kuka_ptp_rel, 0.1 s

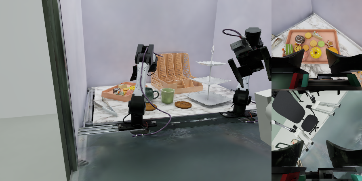R joints 140 61 62 -21 -5 26, -281 -92 295, -76 56 -35, 65 61 -45, 88. L joints -26 127 105 -33 -64 -53, 522 214 126, 61 70 -36, 75 -66 -1, 84. Camera -875 492 478, 93 -19 -30, -20 -98 0

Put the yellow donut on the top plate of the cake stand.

L: PTP_REL {A1 0.00, A2 -0.03, A3 -0.05, A4 0.04, A5 0.00, A6 0.00}
L: GRIP(83.8)
